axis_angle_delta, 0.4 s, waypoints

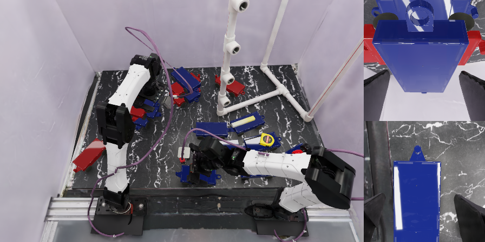R 133 25 82, 8 73 -68, 100 -5 6, 91. L 430 254 160, 8 16 -98, -94 34 -3, 92. Camera -175 15 939, 53 6 -84, 4 -100 -5

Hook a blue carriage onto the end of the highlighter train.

right position: 0.0 0.0 0.0; gripper: 9.2
left position: 0.2 -0.1 -1.1; rotation: 0.11 0.77 0.63 1.6; gripper: 9.2
